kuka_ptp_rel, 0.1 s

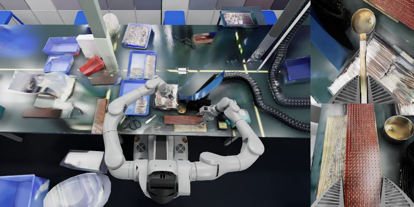R joints -44 -78 -52 -98 18 -12 73, 450 -300 26, 1 43 -90, 100 -3 0, 76. L joints 0 20 93 -72 4 0 -62, 629 -75 102, 23 -29 -93, -55 75 -37, 12. Camera -110 17 1393, 46 2 -89, 1 -100 -2

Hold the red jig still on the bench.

R: GRIP(72.3)
L: PTP_REL {A1 -0.82, A2 1.73, A3 1.06, A4 -1.62, A5 -2.32, A6 2.42, A7 0.80}
L: GRIP(8.3)
